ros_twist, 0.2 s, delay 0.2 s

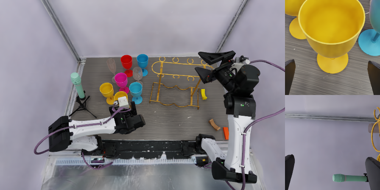R 273 -226 477, 92 38 -6, -2 -12 -99, 87. L 213 148 161, 93 23 -29, 24 -97 -1, 87. Camera -162 11 973, 49 2 -87, -1 -100 -3

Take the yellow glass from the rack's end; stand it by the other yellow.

right_twist: {linear: {x: 0.000, y: 0.000, z: 0.000}, angular: {x: 0.00, y: 0.00, z: 0.00}}
right_gripper: {position: 0.087}
left_twist: {linear: {x: 0.001, y: -0.002, z: 0.000}, angular: {x: 0.00, y: -0.02, z: 0.01}}
left_gripper: {position: 0.087}
